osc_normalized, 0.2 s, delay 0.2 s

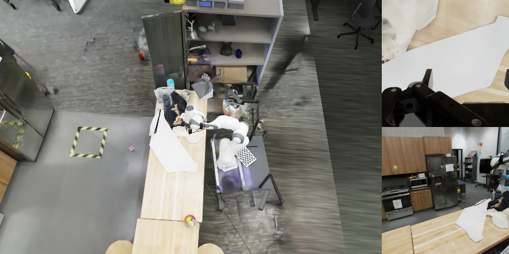R 330 -246 374, 7 14 -99, -17 98 12, 88. Camera 425 956 2787, -5 -46 -89, -99 11 -1

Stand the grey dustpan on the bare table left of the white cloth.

[-0.100, -0.344, 0.014, -0.101, -0.001, 0.044, -1.00]
